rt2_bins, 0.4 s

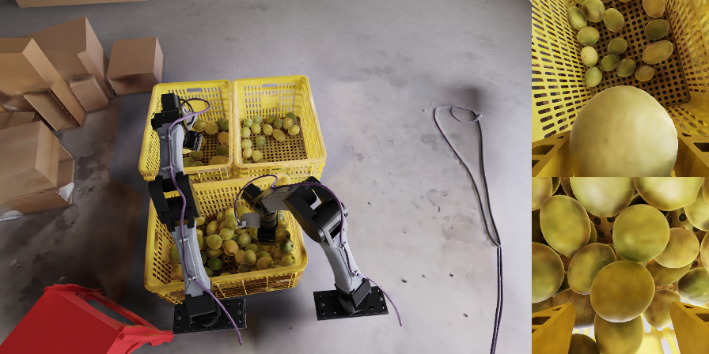R 279 16 134, -1 2 -100, 99 -13 -1, 72. L 555 285 343, 44 8 -90, -24 -95 -20, 64. Camera -135 43 1158, 54 -3 -84, -8 -100 -1

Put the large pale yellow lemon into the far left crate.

0 127 128 121 125 130 130 56 147 139 86 135 131 136 145
